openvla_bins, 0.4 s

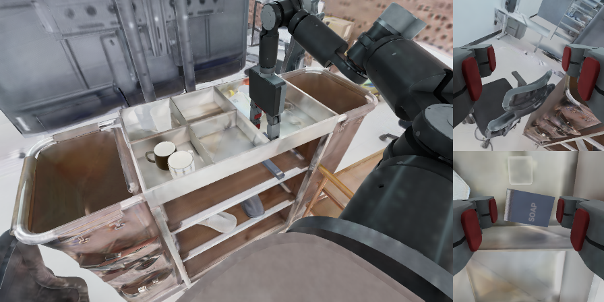R 144 -55 843, 9 67 74, 44 64 -63, 98. L -594 301 37, -66 -22 71, 58 -76 30, 106. Base. Head -45 45. Camera 952, 1 -71 -71

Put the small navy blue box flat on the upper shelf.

128 130 130 128 128 128 235 128 128 128 128 128 128 255 128 128 128 128 128
